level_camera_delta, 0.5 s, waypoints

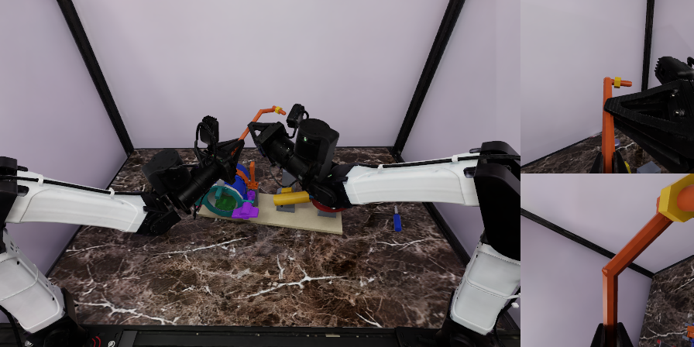R -22 310 537, -62 -11 78, 28 89 35, 9. L -59 335 507, 61 -20 76, 78 -2 -63, 10. Camera 634, -1 65 76, 100 2 0

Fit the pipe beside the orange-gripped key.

R500500500500500500515 L500500500500500500490
